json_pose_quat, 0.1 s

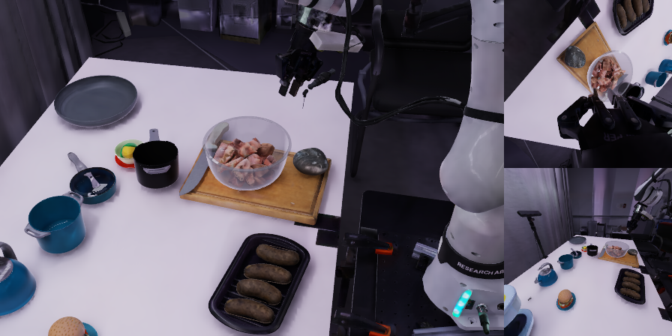R 397 -413 228, 25 25 -93, 66 66 36, 30. Camera 260 712 970, 15 -74 -66, -98 -20 0
{"arm": {"position": [0.397, -0.413, 0.228], "rotation": [0.070, 0.379, 0.907, 0.169], "gripper": 0.030}}

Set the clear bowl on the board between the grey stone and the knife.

{"done": true}
